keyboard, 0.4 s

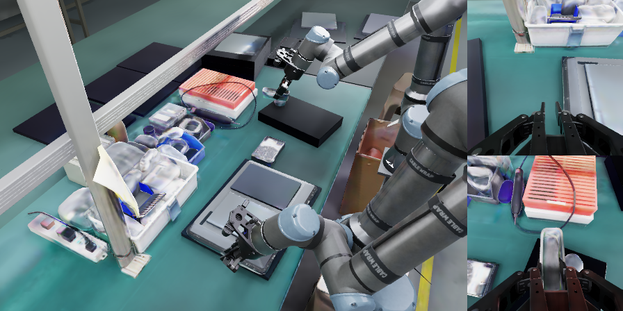R 179 806 1323, -41 90 15, 33 0 94, 34. L -24 841 558, -52 81 27, 46 0 89, 22. Camera 936, 0 66 76, 100 1 0

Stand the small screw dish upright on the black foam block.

R> d44 f4 w24 e10 x33
